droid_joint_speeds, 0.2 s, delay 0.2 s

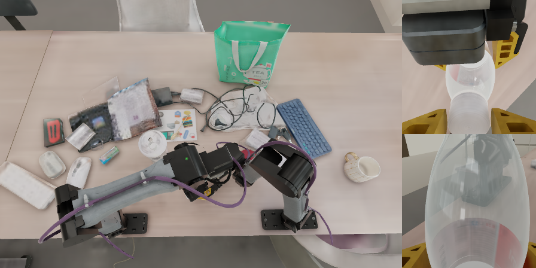R joints 46 118 31 75 -76 -11, 110 37 79, -54 84 -5, 84 54 -2, 58. L joints -68 95 91 -86 0 -8, 109 39 180, 1 0 -100, -86 -51 -1, 27. Camera 4 21 850, 37 -2 -93, -3 -100 1

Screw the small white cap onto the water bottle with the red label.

[0.00, 0.00, 0.00, 0.00, 0.00, 0.00, 0.48, 0.00, 0.05, 0.06, -0.08, 0.01, 0.23, 0.82]
